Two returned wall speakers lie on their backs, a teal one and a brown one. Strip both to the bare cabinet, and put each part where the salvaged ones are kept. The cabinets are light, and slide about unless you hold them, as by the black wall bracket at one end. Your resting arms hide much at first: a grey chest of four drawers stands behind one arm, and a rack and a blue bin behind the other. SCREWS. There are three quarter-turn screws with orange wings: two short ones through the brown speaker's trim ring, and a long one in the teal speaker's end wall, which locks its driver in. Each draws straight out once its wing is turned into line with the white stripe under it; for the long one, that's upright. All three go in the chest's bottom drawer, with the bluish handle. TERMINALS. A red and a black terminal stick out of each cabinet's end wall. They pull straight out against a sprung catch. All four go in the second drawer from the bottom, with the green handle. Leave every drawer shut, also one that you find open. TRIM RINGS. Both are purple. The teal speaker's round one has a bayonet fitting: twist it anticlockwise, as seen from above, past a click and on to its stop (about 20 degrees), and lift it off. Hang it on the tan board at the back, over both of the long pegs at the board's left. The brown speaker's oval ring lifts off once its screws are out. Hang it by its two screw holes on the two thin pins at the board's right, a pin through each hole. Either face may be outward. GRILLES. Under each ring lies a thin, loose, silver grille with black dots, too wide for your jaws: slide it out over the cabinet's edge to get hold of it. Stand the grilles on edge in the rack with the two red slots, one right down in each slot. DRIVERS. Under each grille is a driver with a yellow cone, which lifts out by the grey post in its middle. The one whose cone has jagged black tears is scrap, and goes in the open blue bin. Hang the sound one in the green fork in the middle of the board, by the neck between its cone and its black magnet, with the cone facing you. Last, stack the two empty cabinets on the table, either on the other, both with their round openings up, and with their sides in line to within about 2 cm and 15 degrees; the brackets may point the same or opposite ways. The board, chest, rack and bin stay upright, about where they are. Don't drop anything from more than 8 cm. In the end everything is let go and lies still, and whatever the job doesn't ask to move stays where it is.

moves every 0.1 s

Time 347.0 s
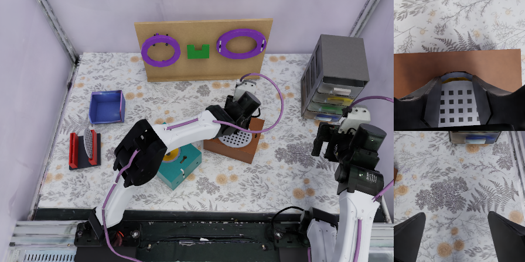C560 R593695353510555583599500487079 L530720389526566571594499467040

L494504475
L497504484
L499504492
L501504498
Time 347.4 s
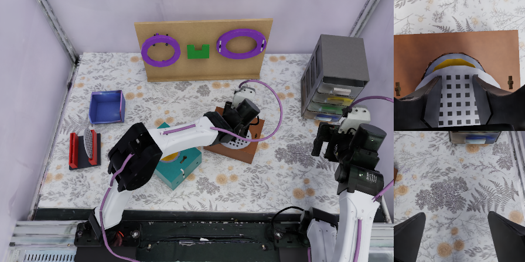C560 R593695353510555583599500487079 L529720384526566570594499466040

L500504500
L500504500
L500504500
L500504499
